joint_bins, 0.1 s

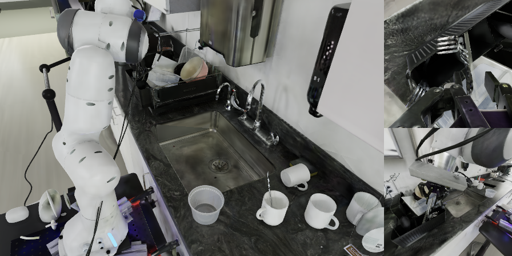R joints 17 18 49 -106 -21 138 102, 334 621 242, 18 32 -93, 44 82 37, 32. Camera 22 -614 780, 36 73 -59, 90 -44 0

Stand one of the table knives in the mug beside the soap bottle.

128 128 128 128 128 128 128 98
